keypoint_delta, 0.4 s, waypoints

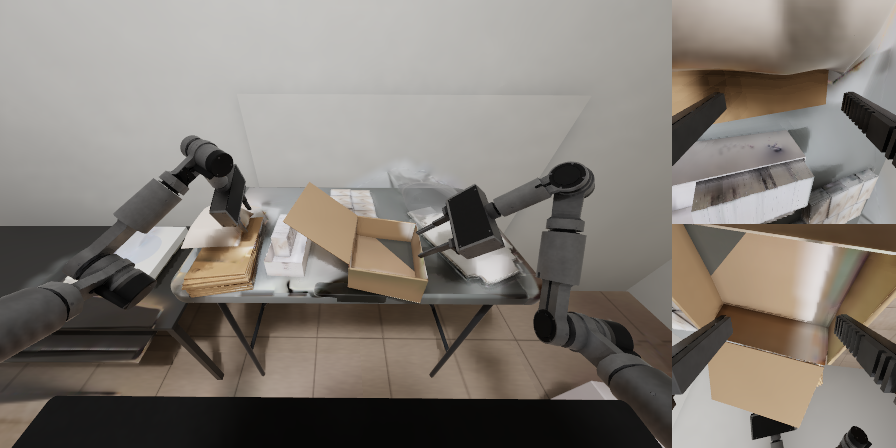R 234 435 439, -59 77 23, -15 18 -97, 68. L -297 478 594, 2 93 37, -4 -37 93, 79. Base. Head 0 40. Camera 590, 0 64 76, 100 0 0

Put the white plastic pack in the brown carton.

R500500500499501496501500504 L500467494499495512500504490 B500500500 E500500
